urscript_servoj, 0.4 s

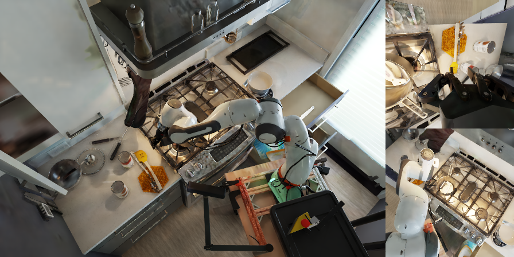R joints 46 29 18 -95 13 139 33, 315 683 230, -12 38 -92, -27 87 40, 45. Camera -321 627 1531, 47 -11 -88, -24 -97 0
servoj([0.8060, 0.5056, 0.3099, -1.6504, 0.2277, 2.4296, 0.5804])
rq_move(123)

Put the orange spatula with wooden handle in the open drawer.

servoj([0.8389, 0.6023, 0.3047, -1.6222, 0.2129, 2.5090, 0.5894])
rq_move(177)
